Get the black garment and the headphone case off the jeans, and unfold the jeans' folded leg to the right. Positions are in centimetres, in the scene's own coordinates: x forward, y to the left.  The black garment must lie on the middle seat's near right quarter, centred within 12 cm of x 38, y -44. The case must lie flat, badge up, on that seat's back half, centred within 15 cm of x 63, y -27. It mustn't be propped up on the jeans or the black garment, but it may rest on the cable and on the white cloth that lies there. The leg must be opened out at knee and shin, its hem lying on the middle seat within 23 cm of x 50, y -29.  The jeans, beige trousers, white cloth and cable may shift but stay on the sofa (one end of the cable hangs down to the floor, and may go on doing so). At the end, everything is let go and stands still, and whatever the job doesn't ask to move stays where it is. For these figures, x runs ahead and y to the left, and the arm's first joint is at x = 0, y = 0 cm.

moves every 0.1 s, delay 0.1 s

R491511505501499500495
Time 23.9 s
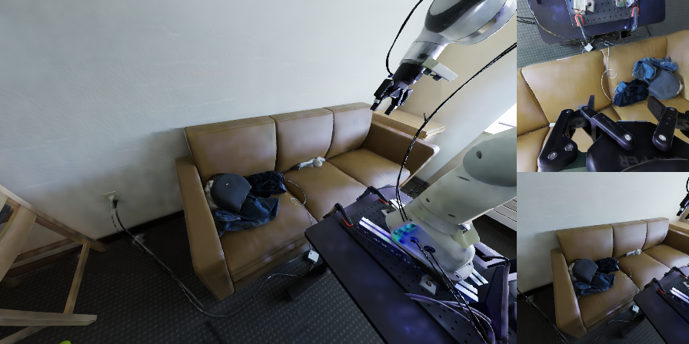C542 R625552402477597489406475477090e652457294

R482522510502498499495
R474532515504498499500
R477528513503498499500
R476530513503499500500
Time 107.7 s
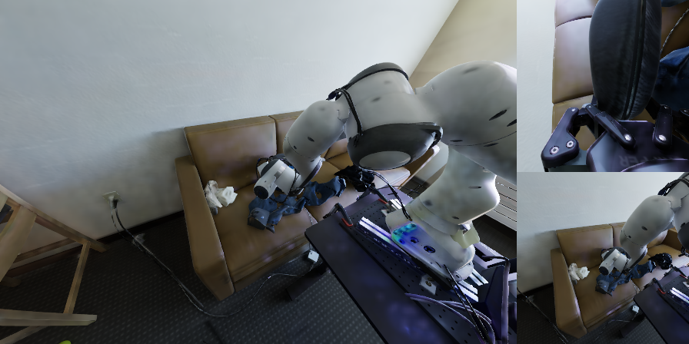C542 R541647427538533586487594470080e558525322

R535502517502509499490
R535504519501508499490
R534505520501508500490
R537508523501508500490
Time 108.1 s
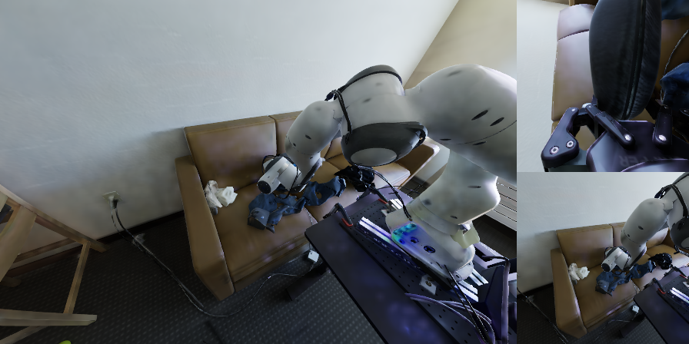C542 R552648433546531583486595472080e558527327

R529507518501506500490
R529511520500505501490
R529514522500505501490
R532516525500505502490
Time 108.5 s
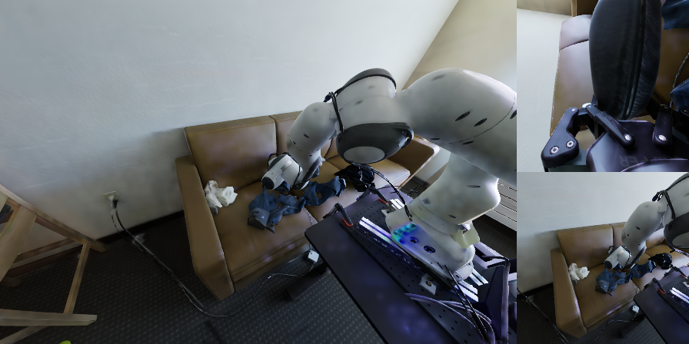C542 R561649440551530581485595474080e559529332

R526514521499503501490
R527517522499503502490
R528518523499503501490
R530520526499504501490
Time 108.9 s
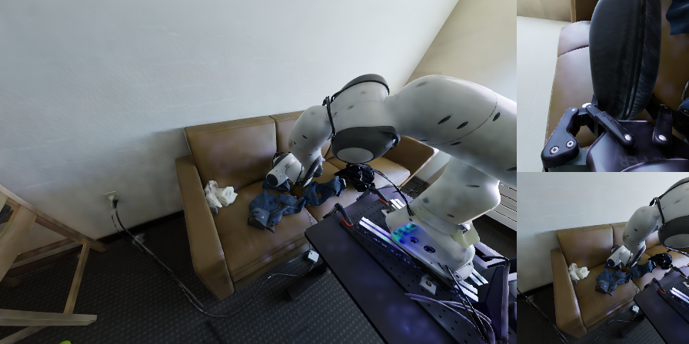C542 R570653446554530579484595474080e560533337

R524517521500503501490
R525519523500503502490
R526520525500503502490
R530522527499503501490
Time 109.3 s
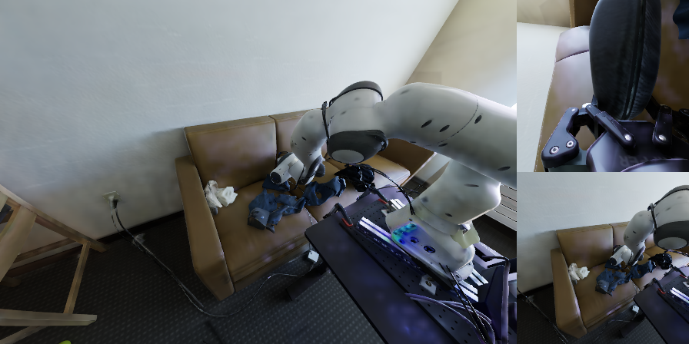C542 R579657453557530577483595475080e562538342

R524518522
R525521523499503501490e513518526
R526522524499503501490e516519528
R528525527499503501490
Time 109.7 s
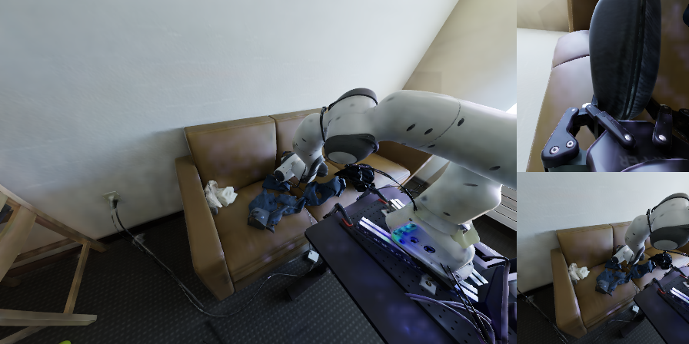C542 R587661460560530574482595476080e565543349

R522521521
R519523518
R515526516499500500490
R511528513
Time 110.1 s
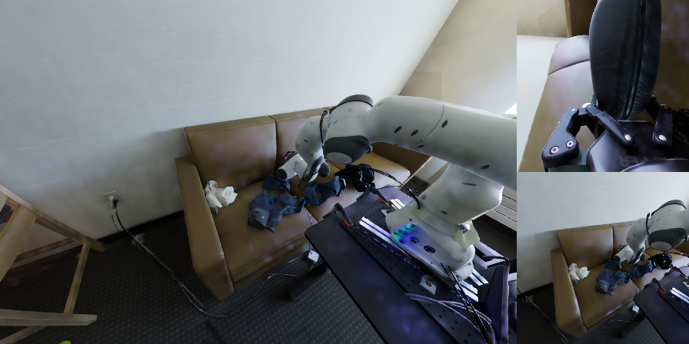C542 R595666466562530572480595477080e570549355

R511530512e520522521
R510530511e520521521
R510527509
R508521509
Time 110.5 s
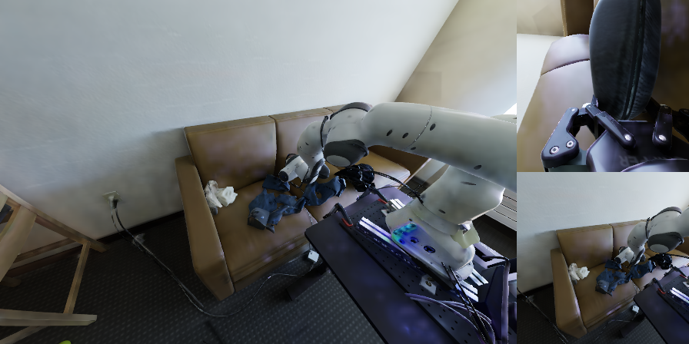C542 R598674468562532572480595475080e574554358

R505513506
R503511504
R503512502e512506512
R504513502e514505514
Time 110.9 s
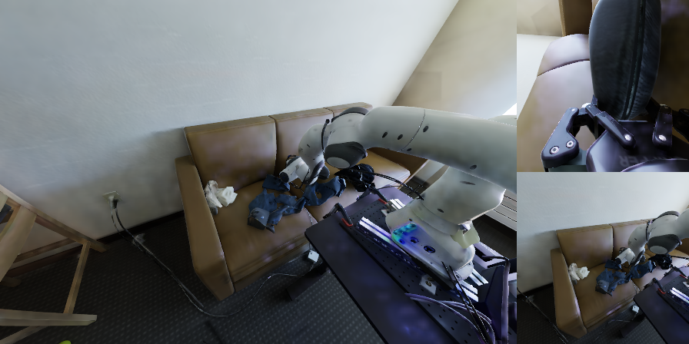C542 R599677470562530573481595476080e577558361

R505514502
R507515503
R507516501
R506516499
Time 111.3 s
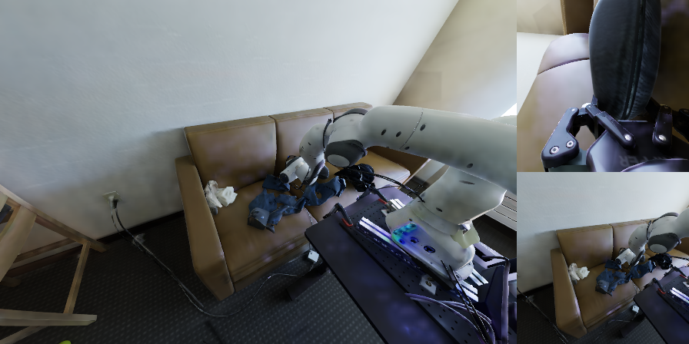C542 R599678472562529573482596477080e579559363

R505515497e510505509
R505514496e509503509
R505513497498501503490
R505512497498501503490
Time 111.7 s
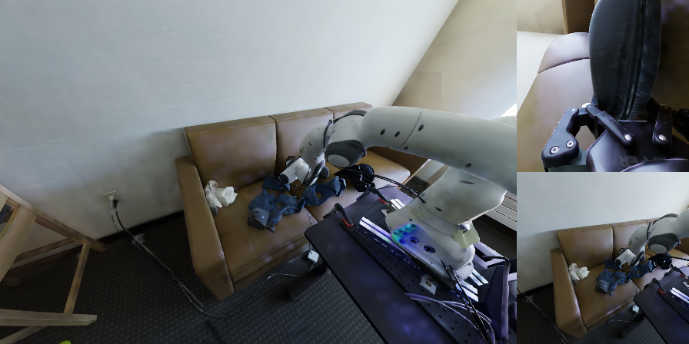C542 R599678472562528574483596477080e580560364

R505512497498501503490
R505512496498501503490
R505511496498501504490
R505510496498502503490
